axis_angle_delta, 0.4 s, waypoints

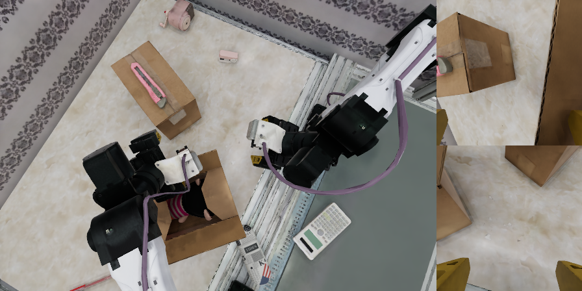R 152 -150 182, 66 10 -75, 25 -96 10, 66. L 327 -10 227, 14 -56 -82, -71 52 -48, 92. Camera 171 6 767, 11 -17 -98, -89 -46 -2

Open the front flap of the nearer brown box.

right position: -5.4 0.2 -1.1; rotation: -0.31 0.29 0.91 7.6; gripper: 7.4
left position: -0.3 0.3 3.0; rotation: -0.02 -0.85 0.53 2.8; gripper: 9.3
